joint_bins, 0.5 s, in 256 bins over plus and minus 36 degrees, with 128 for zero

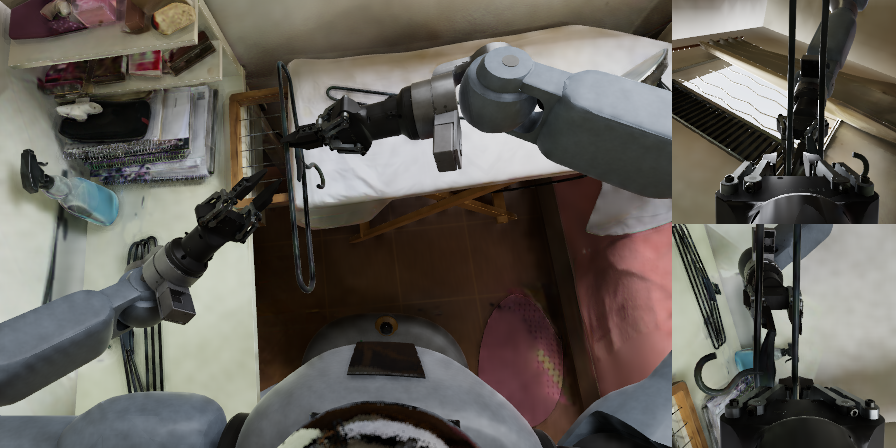R joints -150 -46 113 105 10 31 -15, 400 140 314, -8 96 -26, 24 27 93, 7. L joints 54 9 28 -125 24 -31 -62, 343 166 313, 57 -76 31, -18 -49 -85, 29. Camera 143 0 869, 23 11 -97, 3 -99 -11

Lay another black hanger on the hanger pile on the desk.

128 128 128 128 128 128 128 0 126 125 124 126 122 130 137 76
